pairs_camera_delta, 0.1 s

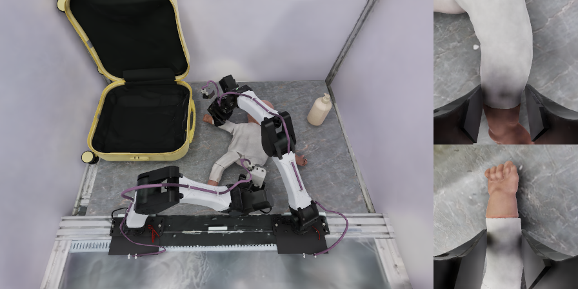R 6 -112 1114, -54 27 80, 47 -69 55, 41. L 133 184 940, 33 -28 90, 92 32 -23, 48. Camera 937, -1 -50 -86

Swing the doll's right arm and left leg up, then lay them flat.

R: position x=-14 y=-27 z=-26 rotation rx=+8.4 ry=-10.8 rz=+4.9 grip=-15 | L: position x=-10 y=+5 z=-10 rotation rx=-7.0 ry=-2.6 rz=+2.6 grip=-19
